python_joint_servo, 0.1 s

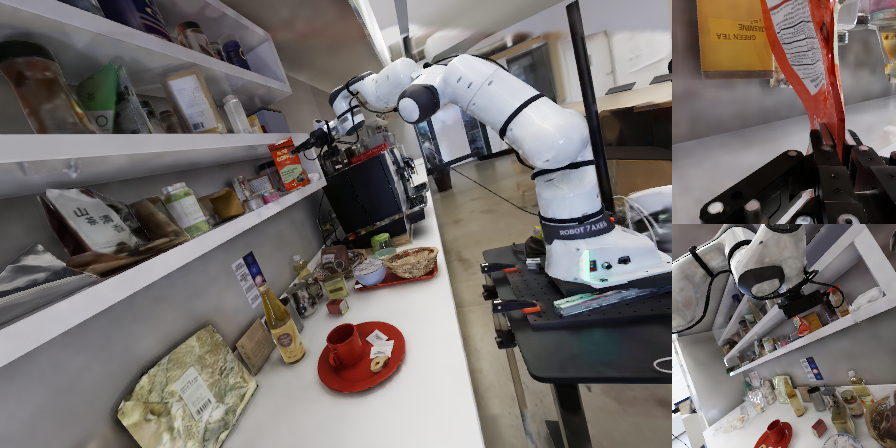R joints -21 37 -25 -59 96 92 -91, 765 -240 640, 69 71 -14, -72 69 1, 8. Camera 235 762 530, 41 -89 -20, -88 -32 -36
arm.servo_j([-0.368, 0.640, -0.431, -1.032, 1.669, 1.612, -1.596])
arm.gripper.move(0.008)

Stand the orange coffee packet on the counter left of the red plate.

arm.servo_j([-0.326, 0.410, -0.456, -1.374, 1.595, 1.571, -1.733])
arm.gripper.move(0.000)
